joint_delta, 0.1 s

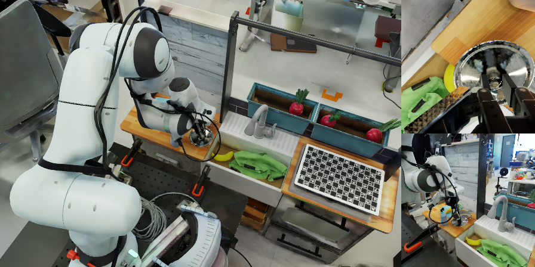R joints 16 51 -12 -124 4 184 47, 552 -1 56, 18 -13 -97, 66 75 2, 18. Camera -130 -338 1165, 51 25 -82, 44 -90 0

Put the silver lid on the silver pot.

R518457489521487422490482
